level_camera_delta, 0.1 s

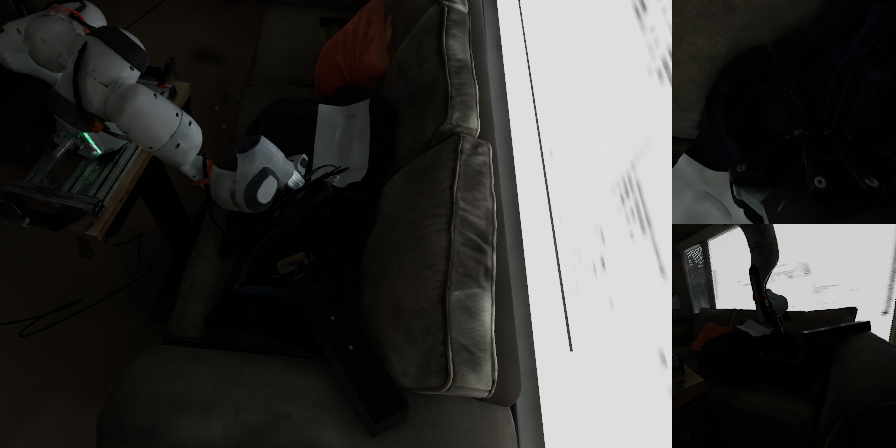R -27 1153 759, 53 85 -7, -75 42 -51, 4. Camera 1269, 0 84 54, 100 0 0

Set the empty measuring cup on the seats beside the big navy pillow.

R501497504500500500496
